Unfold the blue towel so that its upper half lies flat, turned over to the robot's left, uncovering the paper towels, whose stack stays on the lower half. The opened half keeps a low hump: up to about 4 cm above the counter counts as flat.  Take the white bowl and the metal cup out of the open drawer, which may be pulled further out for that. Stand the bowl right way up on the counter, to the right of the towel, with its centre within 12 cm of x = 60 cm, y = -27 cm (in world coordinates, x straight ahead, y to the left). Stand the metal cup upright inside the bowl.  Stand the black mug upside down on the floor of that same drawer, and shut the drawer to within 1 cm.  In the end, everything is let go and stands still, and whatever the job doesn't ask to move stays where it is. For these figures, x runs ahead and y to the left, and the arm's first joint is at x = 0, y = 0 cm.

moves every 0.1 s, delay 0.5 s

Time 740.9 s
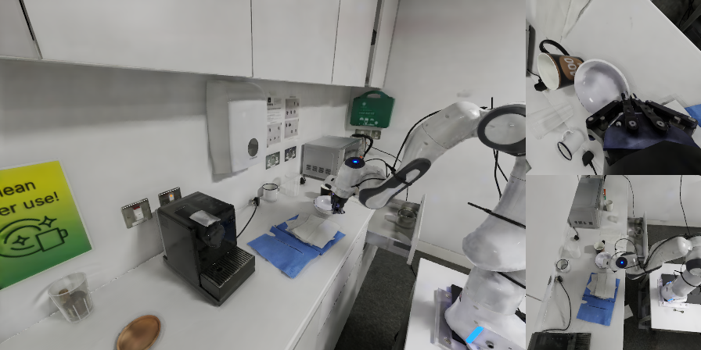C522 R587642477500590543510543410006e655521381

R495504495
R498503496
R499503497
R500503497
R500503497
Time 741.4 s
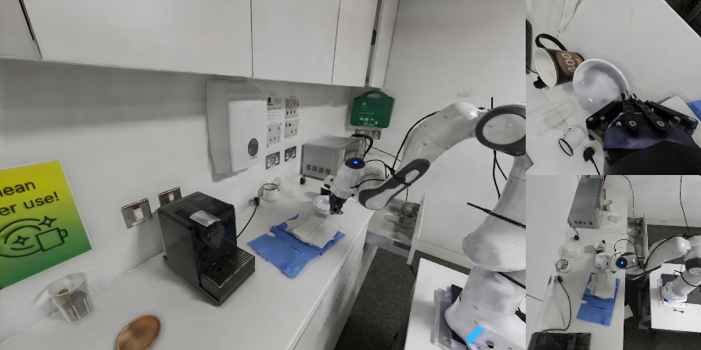C522 R584642477496590543509543410006e655521382

R501503497
R501503498
R501503498
R501503498
R501503498
R501503498
R501503498
R501501497499500500531
R501500497499500500531
R502488491499500500529
R504473488500501500519
R510459488501502499511
R518449487502502498500
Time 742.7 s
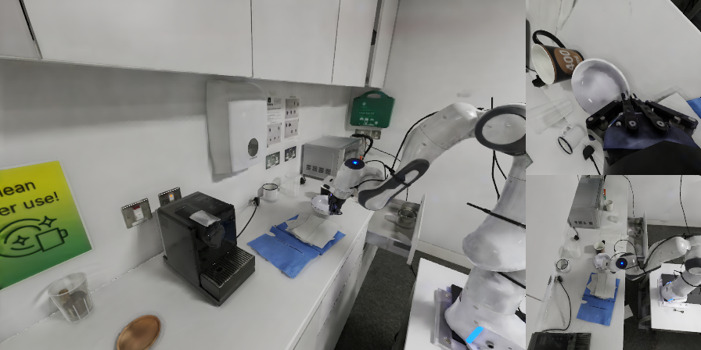C522 R583642476495590543509543410007e655521382

R534452494502505497500
R545460500501508498500
R555471509500511498500
R559480514499513499500
R559485516498514500500
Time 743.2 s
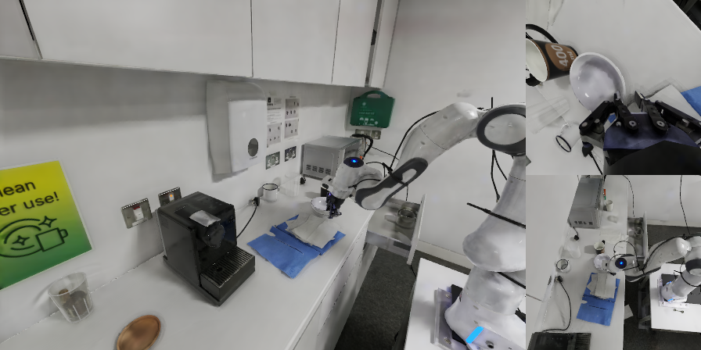C522 R580641473493592539507540408036e654521380

R558486517497514500500
R557486518497514500500
R556485518497513501500
R555485518497513501500
R554484518497513501500
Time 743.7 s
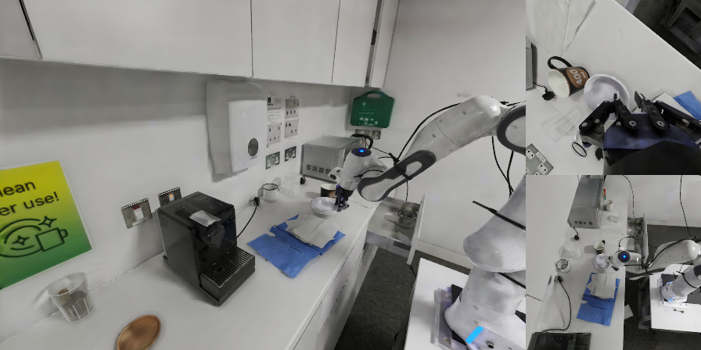C522 R591634475497592538497538408037e657519371

R553484518497513501500
R551484519496513501500
R550484520496513502500
R549485522496513502500
R548487523496513503500
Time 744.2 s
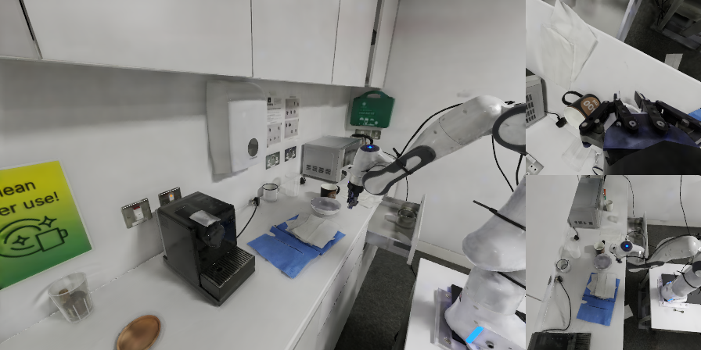C522 R610635483503594533476533409037e659519372

R548488523495513503500
R547488523495513503500
R547488524495513503500
R546488524495513503500
R546488524495514503500
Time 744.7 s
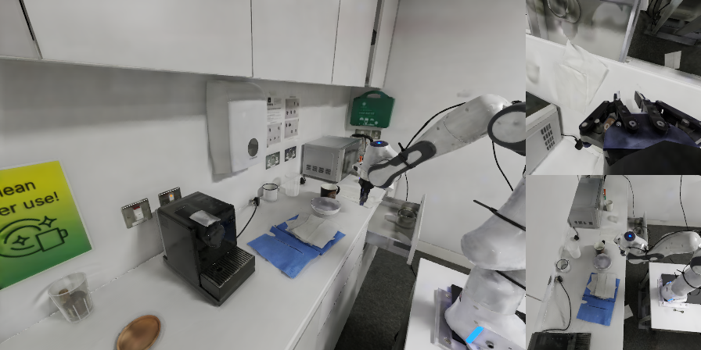C522 R627634489506596529460529413037e661519374

R545488524495514504500
R545488524495514504500
R545487524496515504500
R545487524496515504500
R545487524496515504500
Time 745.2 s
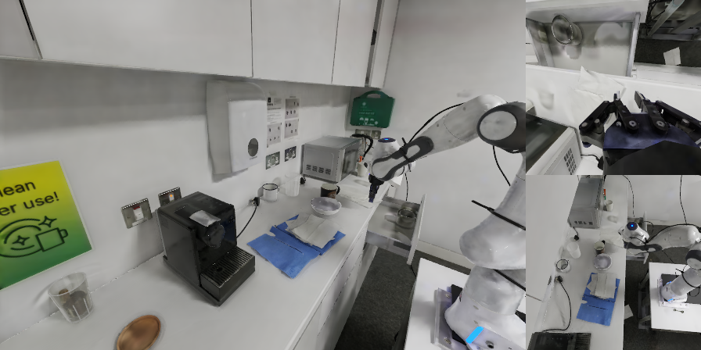C522 R646635498509597521443523421037e664520381

R544487524495516504500
R544489524496515504500
R544491524496515505500
R543495523496514505500
R543497523496513504500
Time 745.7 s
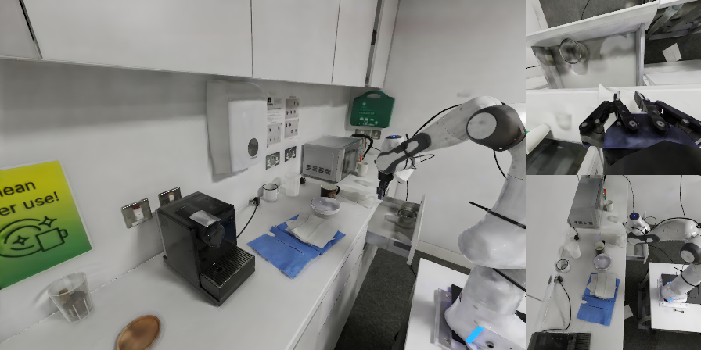C522 R661636505510598515430517430037e666522388

R542501523497512504500
R540505522498511504500
R538509521498509504500
R537512519498508504500
R535516518499506503500
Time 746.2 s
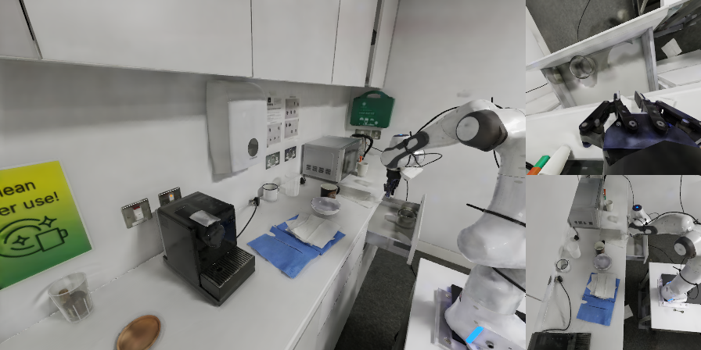C522 R679638513509599507418512445037e670526399

R533518517499504503500
R531520517500502503500
R530521518502501503500
R530522518503499503500
R529521518503499503500
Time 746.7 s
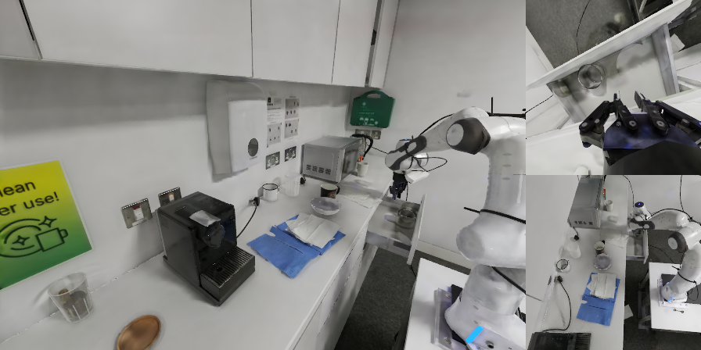C522 R694647519508600503411509454037e675533409

R523511515503498503500
R520506515503498503500
R518502515503498502500
R518499514503498502500
R517498513503498502500
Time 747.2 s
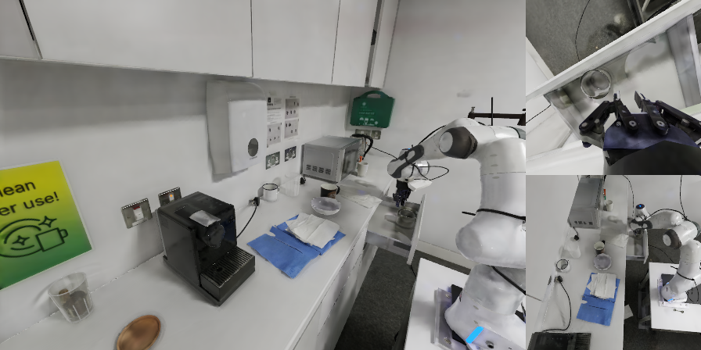C522 R703660522508600500410507458037e678540418

R515494511503498502500
R514492511503499502500
R512490510503499502500
R512490510503498502500
R512490510503498502500
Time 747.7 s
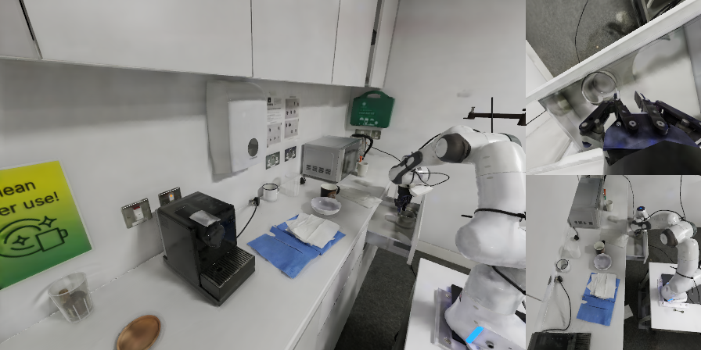C522 R709670525508600500410507458037e681547423

R513491510503498502500
R513490510503499502500
R511488509503499502500
R510485509503498503500
R508483508503498503500
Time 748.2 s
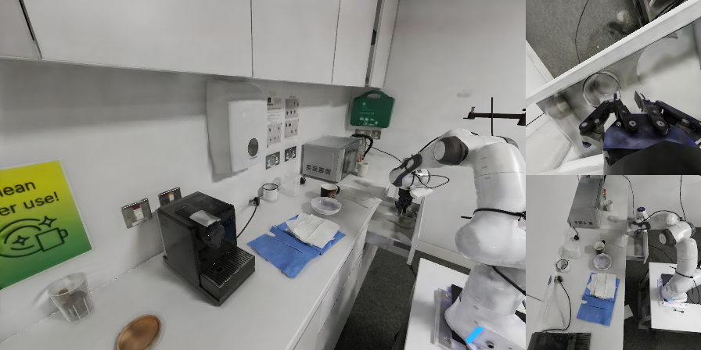C522 R712674526508600500410507458037e683549426

R508482508503498502500
R507482507503499502500
R506483507503499502500
R506484505502499502500
R504488501
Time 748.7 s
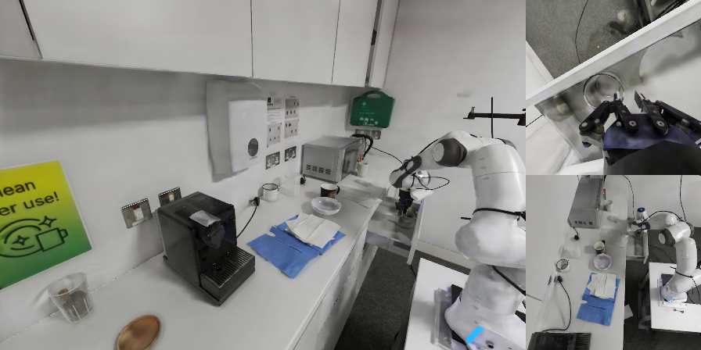C522 R713676526508600500410507458037e683551427

R502491498
R499495496
R497497495
R497499495
R497500495
